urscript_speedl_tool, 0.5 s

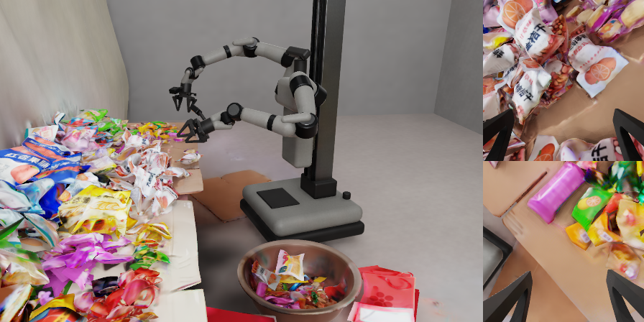R -301 505 2158, -12 97 -22, -86 0 50, 67. L -235 504 1655, -90 44 -3, 23 51 83, 89. Camera 613, 0 34 94, 100 0 0

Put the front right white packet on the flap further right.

speedl(in_tool([0.000, 0.000, 0.000, 0.00, 0.00, 0.00]), a=5) # right
rq_move(64) # right
speedl(in_tool([0.012, 0.082, 0.071, 0.07, -0.39, -1.10]), a=5) # left
rq_move(0) # left
